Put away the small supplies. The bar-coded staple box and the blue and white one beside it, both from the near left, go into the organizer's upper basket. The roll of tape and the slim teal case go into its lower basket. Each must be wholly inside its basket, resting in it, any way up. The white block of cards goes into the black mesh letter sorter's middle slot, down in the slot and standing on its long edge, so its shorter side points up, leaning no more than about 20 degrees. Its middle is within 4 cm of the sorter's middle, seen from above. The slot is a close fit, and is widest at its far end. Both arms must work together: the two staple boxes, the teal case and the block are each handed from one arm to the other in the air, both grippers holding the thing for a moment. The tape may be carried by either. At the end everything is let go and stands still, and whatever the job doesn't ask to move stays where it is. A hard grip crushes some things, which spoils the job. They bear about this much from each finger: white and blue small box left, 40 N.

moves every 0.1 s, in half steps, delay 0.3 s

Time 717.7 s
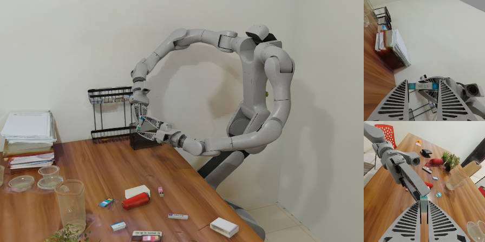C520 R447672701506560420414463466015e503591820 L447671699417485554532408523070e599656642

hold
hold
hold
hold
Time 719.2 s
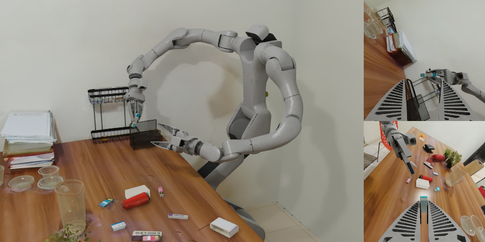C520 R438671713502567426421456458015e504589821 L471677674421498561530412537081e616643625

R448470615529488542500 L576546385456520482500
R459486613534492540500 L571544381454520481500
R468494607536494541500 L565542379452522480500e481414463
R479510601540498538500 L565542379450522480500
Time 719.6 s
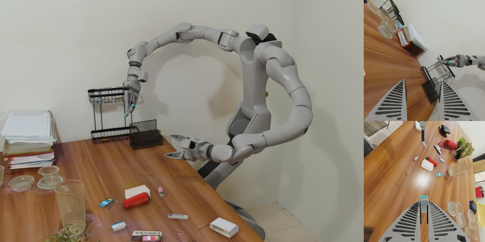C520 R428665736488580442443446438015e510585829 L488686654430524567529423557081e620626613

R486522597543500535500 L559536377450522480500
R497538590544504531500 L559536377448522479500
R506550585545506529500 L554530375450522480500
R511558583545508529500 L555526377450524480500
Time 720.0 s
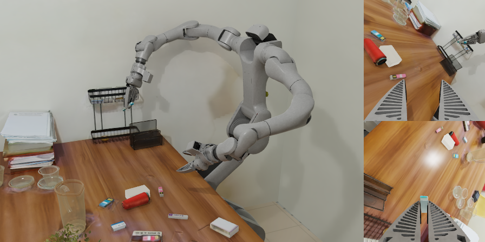C520 R424669758467589468459456420015e518584837 L503697632448556564530442576081e616610607

R513560581545508529500 L550522378451524482500
R516568585546504527500 L554512381450526484500
R516576586546502525500 L555506388450528484500
R509584588539492522500 L562492393453532483500
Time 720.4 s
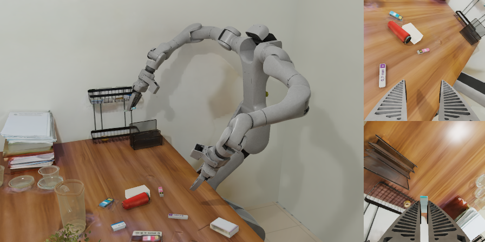C520 R425681777447585500462476410015e523588840 L517707607469583546536465587081e611600604

R504592589532480518500 L566480400456534482500
R492590588518470509500 L567480403457536483500
R482584585508462501500 L569488408457536483500
R476570578501462498500 L546526442472524488500
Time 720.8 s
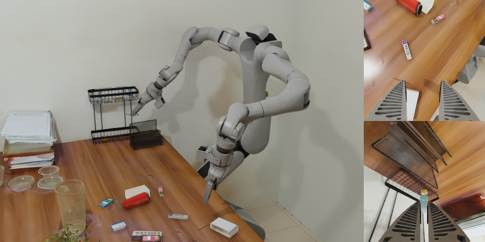C520 R425696794433572518471497404015e527592842 L531708585489597520552489584081e610594604

R473560569497464497500 L523562472487512495500
R465534551496468499500 L506564494
R472526543501474498500 L502546501
R487522529501484498500 L499526502
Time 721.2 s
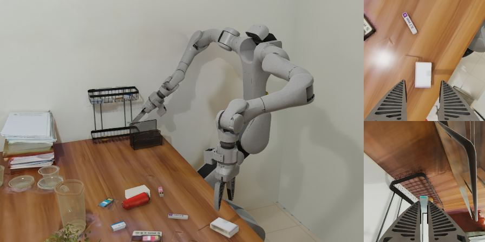C520 R423713808431572500499499400015e536596846 L541712572500600500566500575081e611591604

R496518518501490498500e500508500 L500516500
R499508508e506510500 L499508497
R512514509 L499504497
R509510503
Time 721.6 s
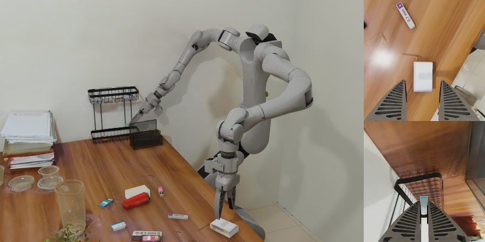C520 R417715813431572490512498401015e536596846 L541718573500600500566500575081e610595604

R504504499
hold
hold
hold
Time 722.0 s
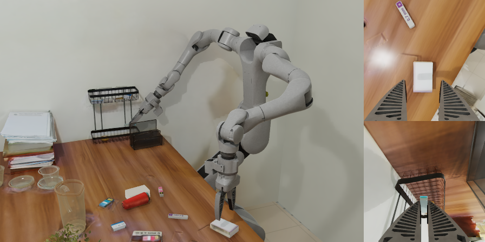C520 R419717815432573491512498401015e536596846 L541719573500600500566500575081e610595604

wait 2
R496506499500500500505 L500506500
R490512498 L500514500
R474524497 L500528500
R465540498 L500538500
R463554495 L501544503
R465560496 L499546502
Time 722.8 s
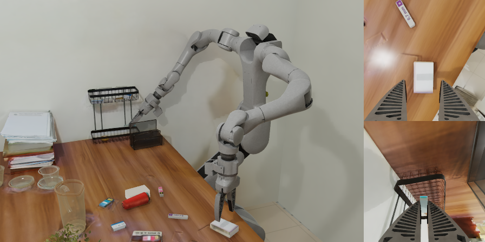C520 R416719814432572490512498401015e532597844 L541721572500600500566501575081e609597604

R472552496 L499540502
R478542496 L499532502
R486528497 L499522502
R489518496 L500516500
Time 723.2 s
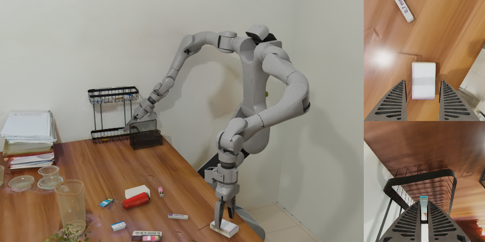C520 R408728814432573490512498401015e521599838 L541730572500600500566500575081e608601604

R492510497 L500510500500498500495
R492504497 L500506500500498500495
R494500498500500500514 L500502500501500498490
R494498498499500502513 L500500500501500498490
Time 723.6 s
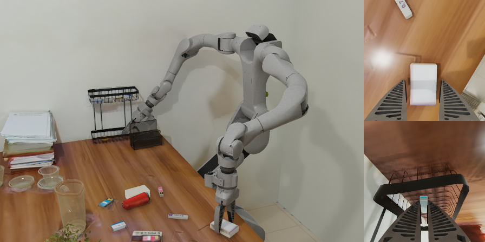C520 R406732813432573490513499401015e518602834 L541733572499600500566500575079e607604604

R495498496499500502509 L497498501500500500490
R497498497 L497498501500500500490
R497498497 L500498500500500500490
R496498499 L500498500500498500490
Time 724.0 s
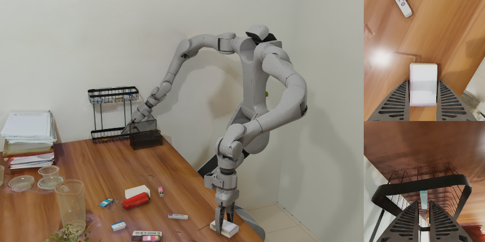C520 R406732813432573490513499401026e517603834 L541734572500600500566500575064e606604604

L500498500500498500495
L499500502500500500495
L499500502500500500495
L500500500500500500505
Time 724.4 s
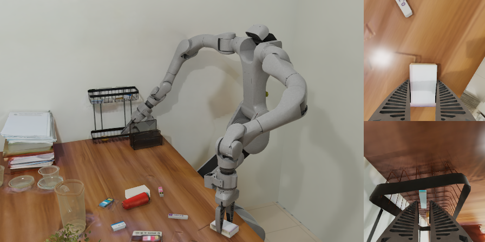C520 R406732813432573490513498401026e517603834 L541734572500600500566500575061e606604604

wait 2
R502498501 L500498500
R504496501 L500494500
R510488502 L500486500
R515482505 L500478500
R524468504 L500462500
R535458504 L500448500
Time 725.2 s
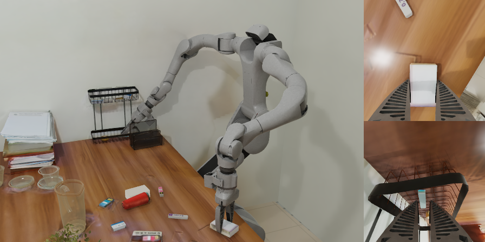C520 R406732813432573490513498401026e518602835 L541733572500600500566500575061e607603604

R539434486500508500500 L490426509504498501500
R537414469499514502500 L484412520507496505500
R514402424501522504540 L456422552518490509500
R494402398502530505540e479490488 L437440581528484512500
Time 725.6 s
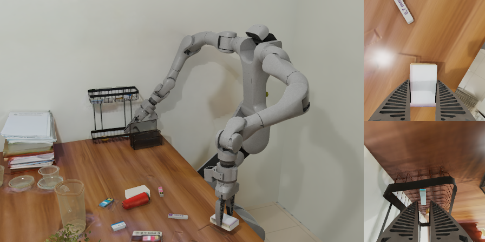C520 R414725814432573493511500401026e523597839 L541723574500600501566499575061e608599604

R486414374505534504540e423488453 L416462604533480516500
R494436375506534502540 L415476605535480515500
R506448364500530500540 L415484612537480515500
R512450360494530498529 L413484611537480515500
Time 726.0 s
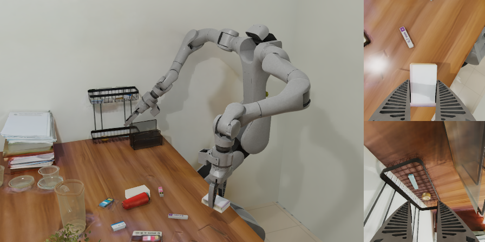C520 R413705799430571510488502401073e522593838 L529710588491598518558491581061e609596603

R531460362484526496514 L418488611535480515500
R547468364478520496506 L417488612535480515500
R568480376469516493500 L419490611536480513500e487540508
R580484378460514492500 L421492614538480514500e488546510
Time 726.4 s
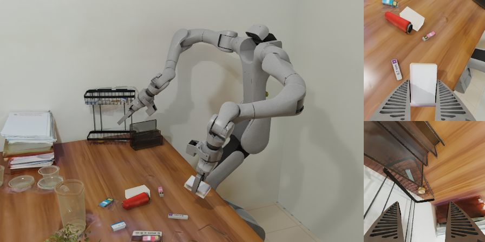C520 R415693772435572522465498406117e505592823 L511706610476589540548476584061e606603604

R589490390457512491500 L416488608535480515500
R590492392454512492500e502512501 L419490611535480515500
R589492394454510492500e504518501 L422492616538480514500
R585486388452508491500 L424494617540480514500
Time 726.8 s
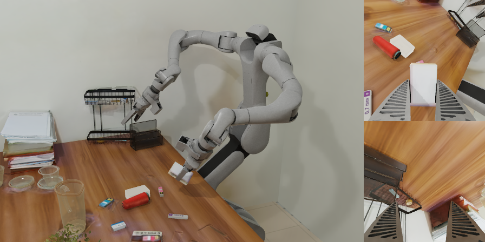C520 R429689747440580509455476414119e501594816 L493702632460573555540460582061e604612606

R581492387452506487500 L421492618540480514500
R581498389451504482500 L419490619538480514500
R569498387451496476500 L417486619537480515500
R558502385451490472500 L417484617539480516500
